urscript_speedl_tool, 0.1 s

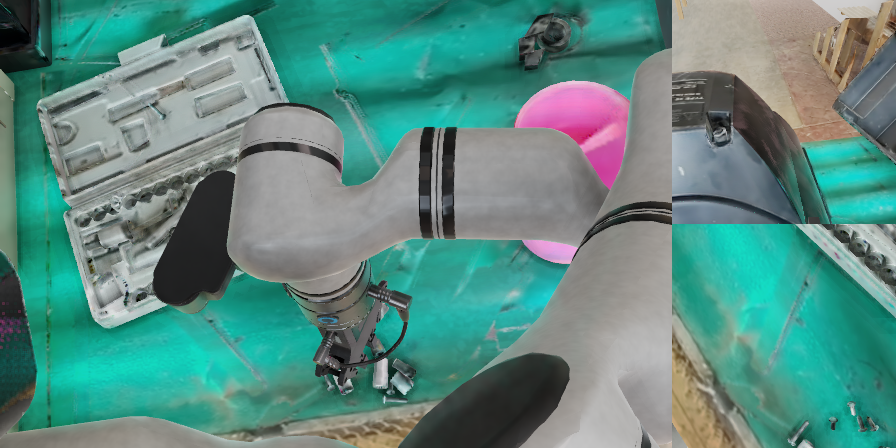R -84 808 233, 1 100 0, 40 -1 92, 12. L -475 482 507, 4 57 82, 100 0 -6, 62. Camera 850, -12 91 39, 99 13 0

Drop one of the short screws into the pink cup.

speedl(in_tool([0.033, -0.001, 0.011, 0.00, 0.00, 0.00]), a=5) # right
rq_move(202) # right
speedl(in_tool([0.000, 0.000, 0.000, 0.00, 0.00, 0.00]), a=5) # left
rq_move(0) # left
